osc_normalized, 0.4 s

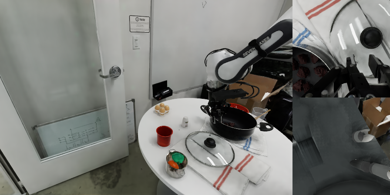R 604 66 156, -28 1 -96, 50 85 -14, 25. Camera 328 713 595, 72 -51 -46, -57 -82 2

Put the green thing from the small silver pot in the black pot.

[0.025, 0.372, -0.004, -0.038, -0.093, -0.217, 0.41]
